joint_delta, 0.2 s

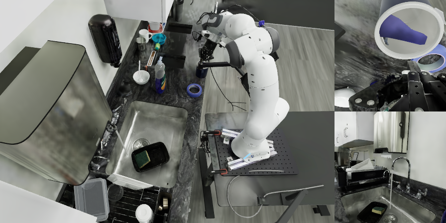R joints -50 31 -35 -99 42 103 -139, 209 -567 137, 37 29 -88, -61 80 0, 0. Camera 469 470 1081, -1 -56 -83, -100 2 0

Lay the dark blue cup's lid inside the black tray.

R499504501504501500502500
